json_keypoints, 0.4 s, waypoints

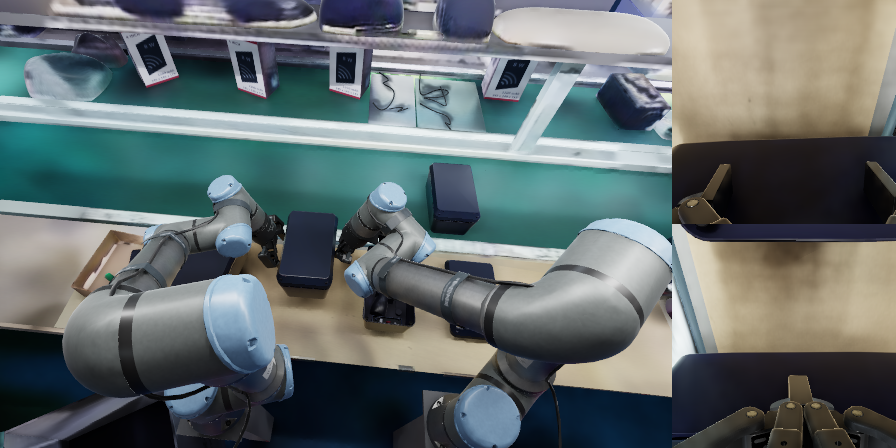R 404 34 114, 0 37 -93, -100 1 1, 0. L 401 196 98, 1 -37 -93, 100 2 0, 88. Camera -117 6 1022, 57 4 -82, 9 -100 2
{"right": {"points": [404.4, -9.8, 225.8, 414.0, 34.4, 114.3, 394.0, 34.5, 114.4]}, "left": {"points": [400.4, 239.7, 209.9, 455.0, 196.6, 98.3, 347.4, 194.6, 98.3]}}

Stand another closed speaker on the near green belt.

{"right": {"points": [430.0, -13.3, 225.5, 439.3, 31.8, 114.3, 419.3, 31.9, 114.4]}, "left": {"points": [430.9, 233.6, 209.5, 485.8, 189.0, 98.6, 378.2, 187.9, 97.9]}}
